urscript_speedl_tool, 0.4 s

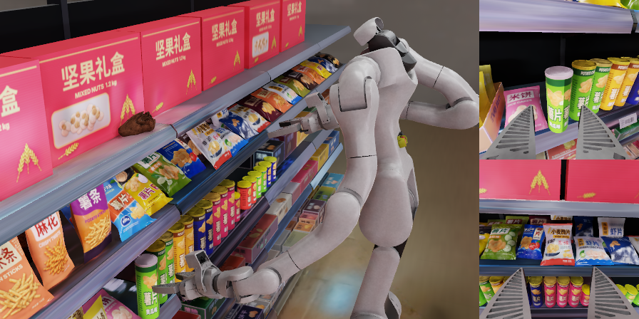R 135 621 2022, -87 34 36, 37 -3 93, 119. L -222 958 1522, -70 38 61, 66 0 75, 86. Camera 785, 0 34 94, 100 0 0

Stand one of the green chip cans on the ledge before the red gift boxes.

speedl(in_tool([0.000, 0.000, 0.000, 0.00, 0.00, 0.00]), a=5) # right
rq_move(3) # right
speedl(in_tool([0.011, 0.002, 0.027, 0.00, 0.00, 0.00]), a=5) # left
rq_move(72) # left
